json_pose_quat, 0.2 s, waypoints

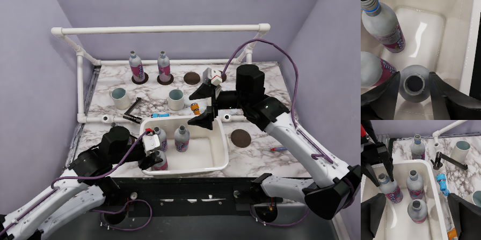R 228 -19 330, 8 98 -19, 100 -8 -1, 92. L 124 98 185, 26 -85 -46, -96 -29 -1, 44. Camera -112 25 855, 49 -1 -87, -2 -100 0
{"right": {"position": [0.228, -0.019, 0.330], "rotation": [0.432, -0.571, -0.521, -0.465], "gripper": 0.092}, "left": {"position": [0.124, 0.098, 0.185], "rotation": [0.307, 0.685, -0.510, 0.419], "gripper": 0.044}}

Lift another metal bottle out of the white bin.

{"right": {"rotation": [0.433, -0.569, -0.521, -0.466]}, "left": {"position": [0.123, 0.098, 0.184], "rotation": [0.308, 0.684, -0.513, 0.417], "gripper": 0.024}}
